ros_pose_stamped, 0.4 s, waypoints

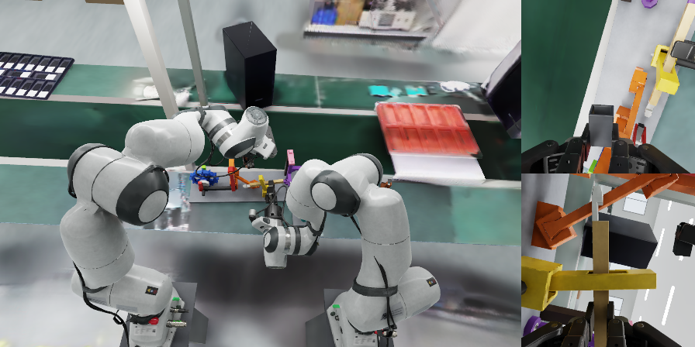R 482 -44 116, 100 7 1, -2 22 97, 17. L 535 71 210, 20 12 -97, -93 -28 -22, 24. Camera -132 6 1185, 53 0 -85, 4 -100 2
right_pose: {position: {x: 0.4822, y: -0.0440, z: 0.1164}, orientation: {x: 0.418, y: 0.566, z: 0.462, w: 0.539}}
right_gripper: {position: 0.0166}
left_pose: {position: {x: 0.5352, y: 0.0710, z: 0.2104}, orientation: {x: -0.799, y: 0.590, z: -0.042, w: 0.109}}
left_gripper: {position: 0.0241}

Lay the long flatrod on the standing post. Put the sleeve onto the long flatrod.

right_pose: {position: {x: 0.4834, y: -0.0585, z: 0.1184}, orientation: {x: 0.430, y: 0.557, z: 0.474, w: 0.529}}
right_gripper: {position: 0.0003}
left_pose: {position: {x: 0.5352, y: 0.0709, z: 0.2105}, orientation: {x: -0.798, y: 0.591, z: -0.042, w: 0.109}}
left_gripper: {position: 0.0000}
